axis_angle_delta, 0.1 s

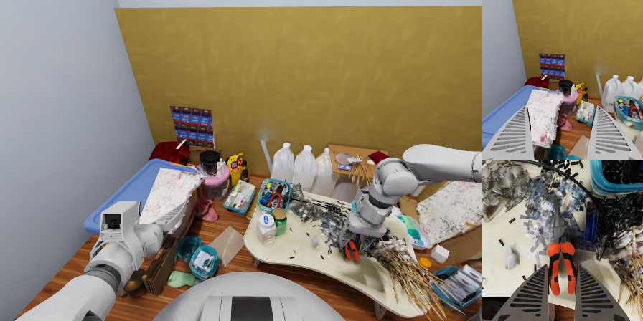R 428 -369 52, 1 0 -100, -24 -97 0, 50. L 406 250 286, 94 1 -35, 1 -100 0, 118. Base. Camera 39 23 713, 81 1 -59, 1 -100 0

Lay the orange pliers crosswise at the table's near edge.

right position: -0.8 -0.5 -0.1; rotation: -0.03 -0.03 1.00 8.1; gripper: 4.2
left position: 0.0 0.0 0.0; gripper: 11.8
base: 0.0 0.0 0.0
